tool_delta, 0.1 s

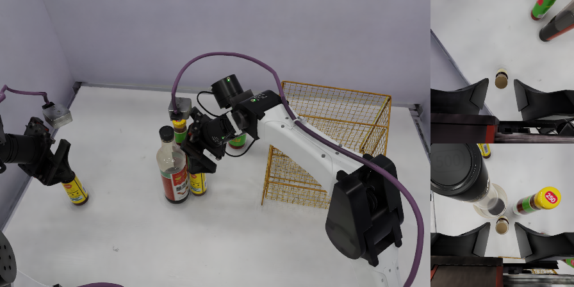R -49 634 486, -73 67 10, 15 2 99, 61. L -357 628 458, 42 74 52, 78 0 -63, 61. Camera 777, 0 77 64, 100 0 0

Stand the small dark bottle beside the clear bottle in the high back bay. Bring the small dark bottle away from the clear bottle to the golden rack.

R504500496499501499499 L500500500500500500499
